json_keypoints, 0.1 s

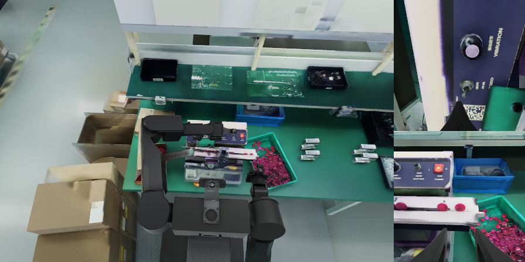R 332 -237 311, 96 2 -29, 2 -100 -1, 29. L 506 -22 341, 47 3 -88, -88 -3 -47, 0. Camera -180 45 1502, 51 2 -86, 6 -100 1
{"right": {"points": [217.2, -239.9, 345.7, 331.7, -212.9, 311.5, 332.6, -261.8, 311.0]}, "left": {"points": [449.2, -26.2, 447.1, 497.1, -22.7, 336.7, 514.7, -22.1, 346.2]}}

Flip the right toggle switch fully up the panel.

{"right": {"points": [217.2, -239.8, 345.6, 331.7, -212.5, 311.3, 332.6, -261.9, 310.8]}, "left": {"points": [436.8, -58.4, 445.7, 482.7, -57.9, 334.3, 500.5, -57.7, 343.5]}}
